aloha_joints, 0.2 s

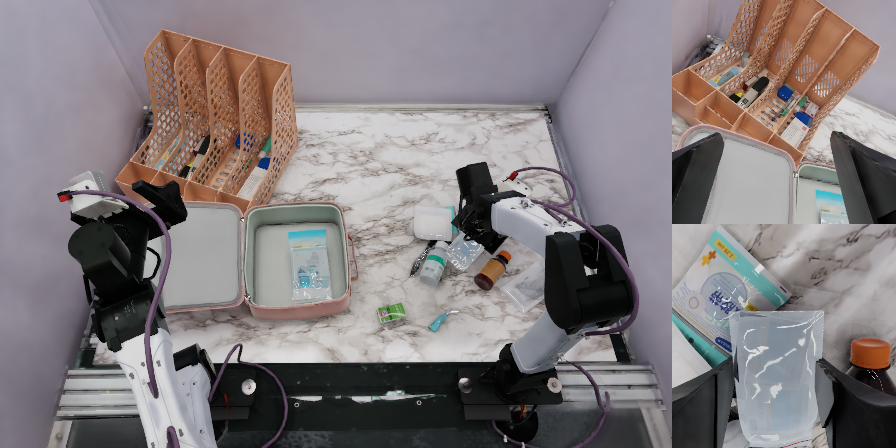R joints 12 95 54 -28 29 51, 337 -291 44, 39 -42 -82, -71 -70 2, 59. L joints 25 34 39 -8 19 -23, 267 361 310, 99 12 -6, 13 -91 40, 89. Camera -172 50 968, 50 -1 -87, -1 -100 1
[0.438, 0.587, 0.687, -0.146, 0.331, -0.397, 1.00, 0.202, 1.665, 0.943, -0.486, 0.512, 0.884, 0.67]

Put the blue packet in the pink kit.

[0.438, 0.587, 0.687, -0.146, 0.331, -0.397, 1.00, 0.192, 1.638, 0.970, -0.515, 0.494, 0.862, 0.59]
